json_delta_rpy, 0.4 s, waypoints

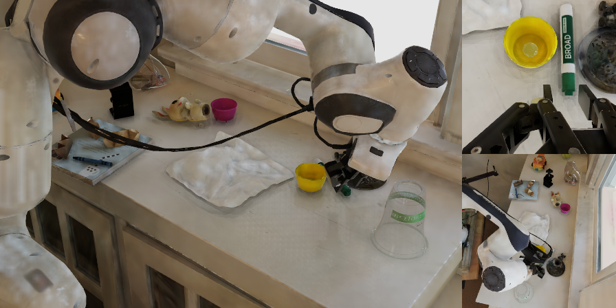R 526 -308 42, 36 32 -88, 74 -67 6, 34. Camera -409 -484 696, 77 33 -54, 40 -92 0

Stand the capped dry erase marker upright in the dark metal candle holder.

{"arm": {"position": {"x": 18.2, "y": 5.1, "z": -26.8}, "rotation": {"roll": -0.3, "pitch": 0.5, "yaw": 0.0}, "grip": 0.40}}
